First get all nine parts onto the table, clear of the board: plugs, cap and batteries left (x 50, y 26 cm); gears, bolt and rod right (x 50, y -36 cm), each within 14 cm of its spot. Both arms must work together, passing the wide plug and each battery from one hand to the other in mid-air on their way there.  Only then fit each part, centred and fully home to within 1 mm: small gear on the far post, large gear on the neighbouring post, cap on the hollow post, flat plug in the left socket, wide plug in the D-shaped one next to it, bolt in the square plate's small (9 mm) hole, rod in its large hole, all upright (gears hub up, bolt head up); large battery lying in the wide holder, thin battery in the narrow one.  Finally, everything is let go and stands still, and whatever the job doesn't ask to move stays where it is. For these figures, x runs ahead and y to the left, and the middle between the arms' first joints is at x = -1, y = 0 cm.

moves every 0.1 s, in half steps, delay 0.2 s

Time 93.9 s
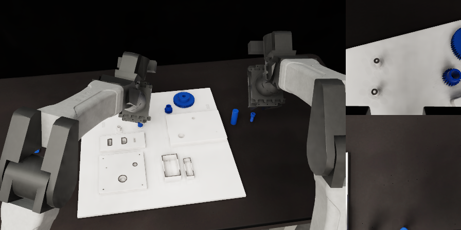C545 R559659414498577564600501502028 L481670409509575566599501485010

R420484503504478501500 L486414479493494503490
R404486504504476501500 L458434462493492503490
R402494502502476500500 L433454445491488502490
R412498502502480500500 L415468433489486502490
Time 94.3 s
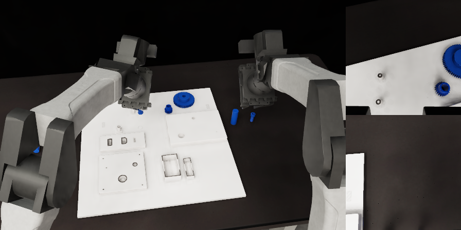C545 R551658414494576565600501508028 L482659412509573567599501485010

R416502502502482500500 L402466435494484501490
R416504502502482500500 L401460441500484500490
R416500504502482500500 L411460444504486499490
R411498506504482501500 L417460454509488498490
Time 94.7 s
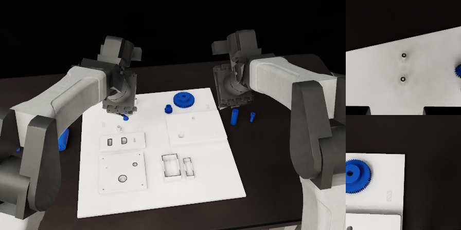C545 R537658414487576564598501520028 L471659403504578563600502491010

R410496503504482501500 L420460458511490498490
R414498502502482500500 L420462460513490498490
R422500503502484500500 L418462458513490498490
R433502501502486500500 L418462458513490498490
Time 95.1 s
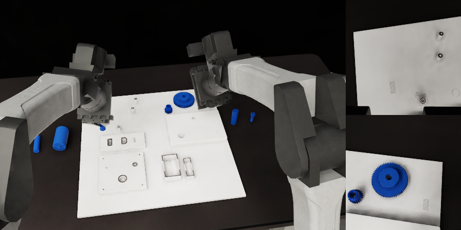C545 R524659415481575563596501529028 L459659396500579561600502497010

R443502497500488498500 L420464458512492500490
R454502497500490498500 L420466458512492500490
R460500498500492500500 L421470456510492500490
R468502496498492500500 L421472454510492500490
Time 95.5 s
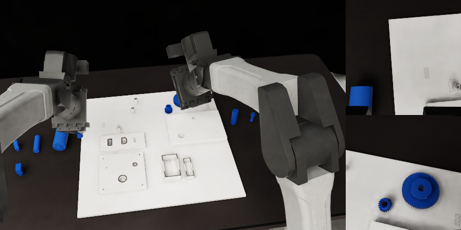C545 R511659415475574562593500537028 L444659389495579561600502505010

R476502496498494500500 L421480454510492500490
R483504495498494500500 L423488453510492502490
R485504491496496499500 L429494454508492501490
R489504492 L451514466508496501490
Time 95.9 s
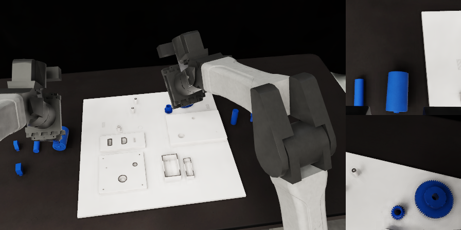C545 R507659416473573562592500540028 L433658383492578561599502510010

R491504492 L471526480510500502490
R494504491 L488530488510502502490
R494504491 L493526495510502502490
R494504491 L490520498510500502490
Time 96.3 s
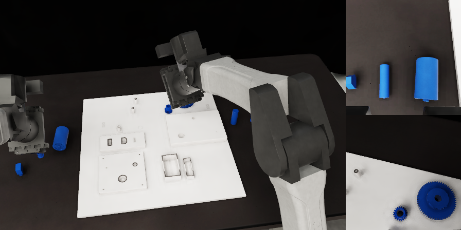C545 R506659416472573562592500540028 L424664378489579561599502515010

R494504491 L490514498508500501490
R496504491 L491518494
R499504494 L492524490
R501502496 L494530487
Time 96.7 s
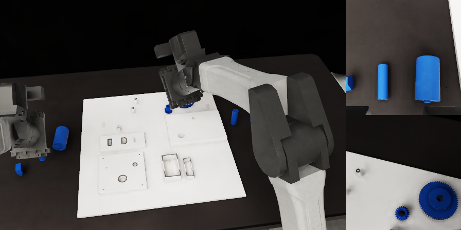C545 R505659416472574562591500541028 L424667378489576564599502514010

L495536485
L495530483
L495528485
L495528485
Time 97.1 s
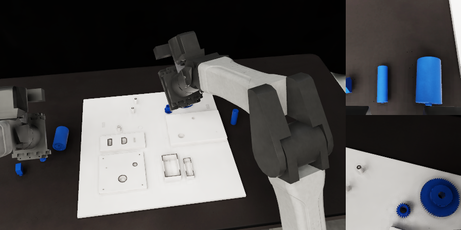C545 R505659415472574561591500541028 L423669379489575565599502514010

L495528485
L495526483
L496520481
L495516483
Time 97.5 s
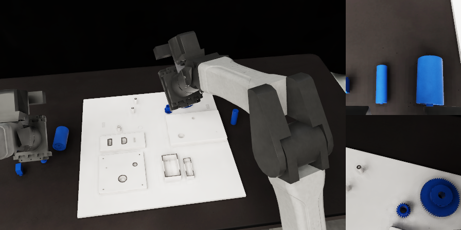C545 R505659415472575561591500541028 L423671379489575565599502514010

L495514483
L495512483
L496504491
L499498496
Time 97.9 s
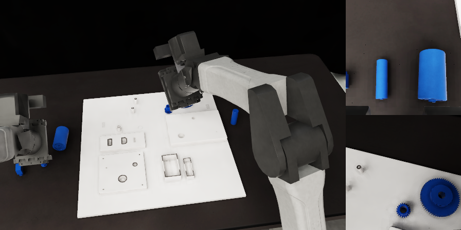C545 R505659415472575561591500541028 L423673378489576564599502514010

L499498496
L499498494
L499498494
L499498494
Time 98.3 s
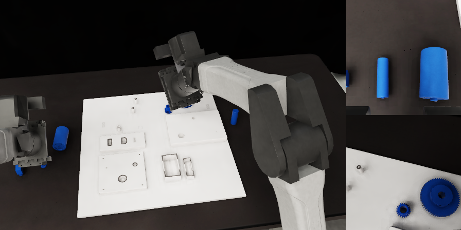C545 R505659415472575561591500541028 L423673378490576565599502514010

L499498494
L499498494
L499498494
L499498496
L501498496
hold
L502500498500500500519
L504500501500502500519
L504500501500502500518
L503498505
